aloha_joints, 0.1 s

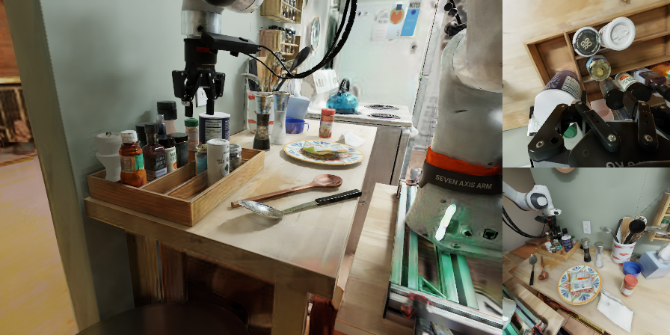R joints 11 4 -2 -125 2 133 18, 550 85 168, 3 3 -100, 21 98 3, 63. Camera 109 649 293, 43 -83 -35, -88 -47 3
[0.185, 0.077, -0.040, -2.183, 0.027, 2.326, 0.309, 0.71]

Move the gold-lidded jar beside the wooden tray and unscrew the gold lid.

[0.197, 0.039, -0.036, -2.217, -0.003, 2.298, 0.388, 0.72]
